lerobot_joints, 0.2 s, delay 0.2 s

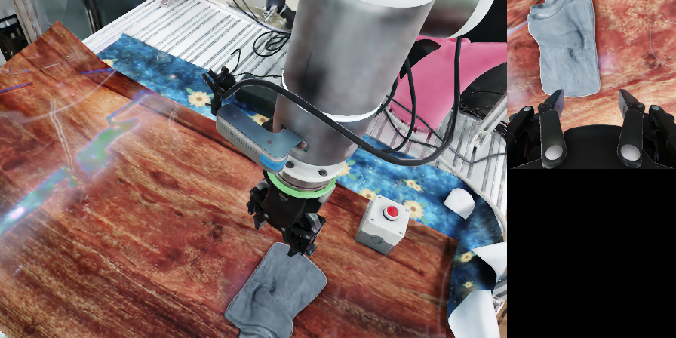R joints 23 -20 4 113 -2 42 40, 549 157 133, 0 0 -100, -18 -98 0, 59. Camera 852 210 692, -57 -22 -79, -50 86 12
{"j1.pos": 23.1, "j2.pos": -19.7, "j3.pos": 4.2, "j4.pos": 112.7, "j5.pos": -1.9, "j6.pos": 42.5, "j7.pos": 39.8, "grip.pos": 63}

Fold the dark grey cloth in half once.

{"j1.pos": 29.4, "j2.pos": -31.7, "j3.pos": 3.9, "j4.pos": 105.4, "j5.pos": -3.0, "j6.pos": 47.0, "j7.pos": 49.7, "grip.pos": 55}
